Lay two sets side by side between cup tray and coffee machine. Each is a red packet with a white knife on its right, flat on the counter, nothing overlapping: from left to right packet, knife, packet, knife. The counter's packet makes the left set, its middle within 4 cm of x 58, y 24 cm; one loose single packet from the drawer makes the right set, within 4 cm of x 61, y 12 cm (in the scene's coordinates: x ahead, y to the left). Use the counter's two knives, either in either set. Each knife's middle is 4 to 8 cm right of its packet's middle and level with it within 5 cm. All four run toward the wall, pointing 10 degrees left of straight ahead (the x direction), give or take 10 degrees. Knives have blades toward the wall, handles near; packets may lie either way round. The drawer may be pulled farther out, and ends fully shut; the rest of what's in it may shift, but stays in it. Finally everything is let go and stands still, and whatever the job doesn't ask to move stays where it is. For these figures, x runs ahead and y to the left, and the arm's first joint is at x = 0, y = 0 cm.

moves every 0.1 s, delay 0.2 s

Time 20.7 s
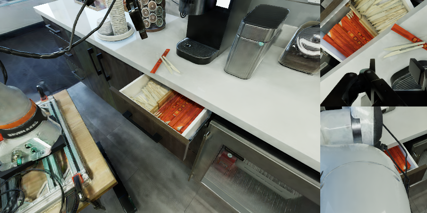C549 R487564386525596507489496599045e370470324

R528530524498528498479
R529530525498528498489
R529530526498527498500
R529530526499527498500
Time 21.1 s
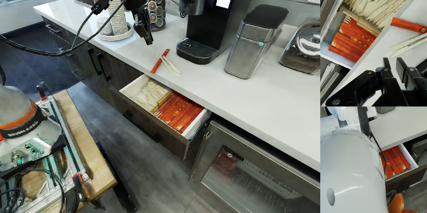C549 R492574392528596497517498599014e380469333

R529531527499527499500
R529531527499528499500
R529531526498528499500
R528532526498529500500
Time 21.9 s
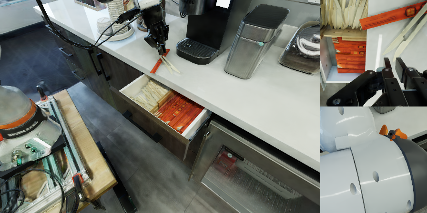C549 R503594406524595480566499575014e409475346

R517519517497517499500
R516515512497515499500
R514512509497514499500
R513510508497512499500
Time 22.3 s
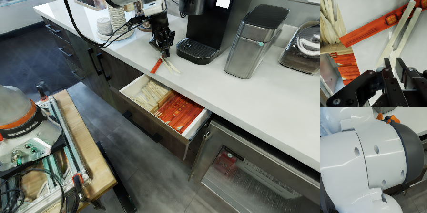C549 R507601411520595476578500562014e419481351

R511508507497510499500
R509505505498507499500
R509505504498507499500
R508504503497507499500
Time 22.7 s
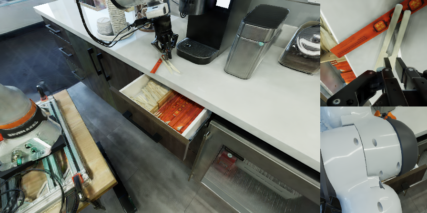C549 R509605414517595473584500554014e424484354

R508505503497507499500
R507505503497507499500
R506503502497505499500
R506501501497503500500
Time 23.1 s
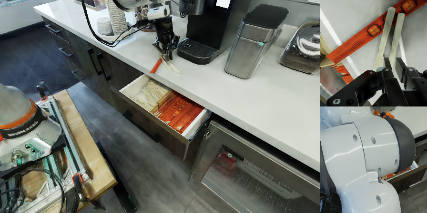C549 R509607415516595472587500550014e426486356

R505498500497502500500
R505497499498502499500
R504497499
R503497499
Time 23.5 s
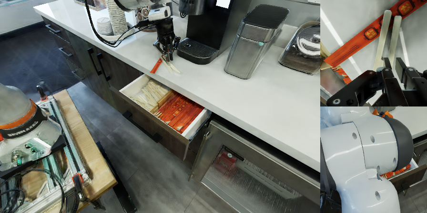C549 R510607415516595472587500549014e427487356

R503498499
R502499500
hold
hold
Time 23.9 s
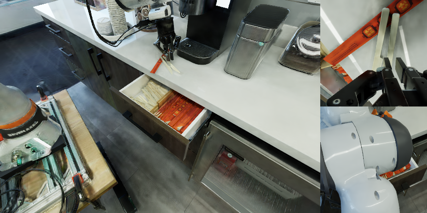C549 R511607415516594470588500547014e427487357

hold
hold
hold
hold
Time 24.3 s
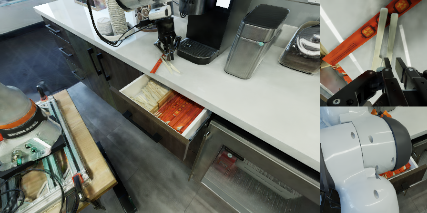C549 R511607415516594470588500547014e427488357

R499503501
R498506501
R499509501
R499511501
R500510501
R500508502
R501507502
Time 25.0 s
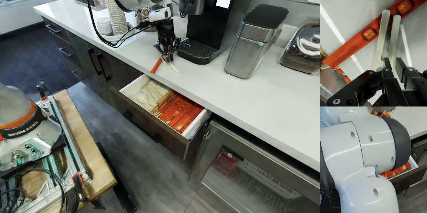C549 R510609414516594469588501547014e428488358

R501506503
R502506503
R502506504
R502506504
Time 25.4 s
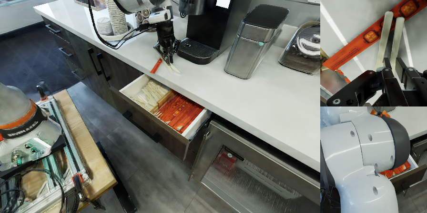C549 R510611414515594468588501547014e429489358

R502507504
R502507504
R502507504
R502507504
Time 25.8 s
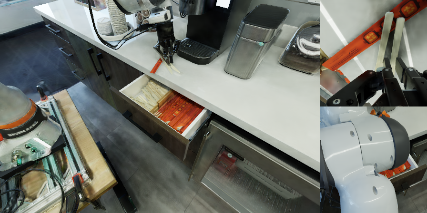C549 R510611414516593468588501547014e429489358

R502507504
R501507503
R500507503
R498506502
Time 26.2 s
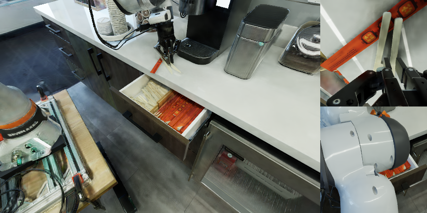C549 R511611415516594469588500547014e429489358

R498506501
R497506501
R497506501
R497506501
R497506501
R497506501
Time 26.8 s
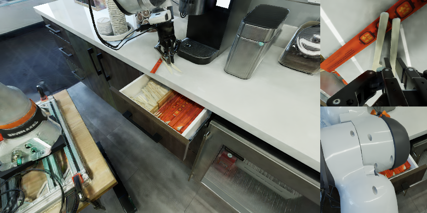C549 R511611415517594469588500547014e429489358

R498502498
R498501498
R498501498
R498501498
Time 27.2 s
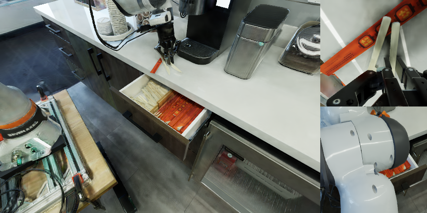C549 R511612416517594470588500547014e429490359

R498501498
R498501498
R498501498
R498501498
R498501498
R498501498
R498500498499499501485
R498500498499499501485
R498499498499499501488
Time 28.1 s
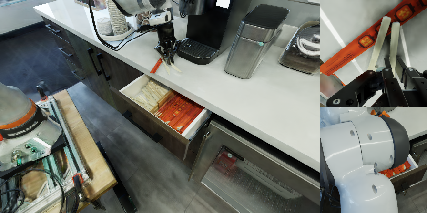C549 R511612416517594470588500547012e429490359

R497499498499500501491
R497488498499500501492
R497478498499500501491
R497462498
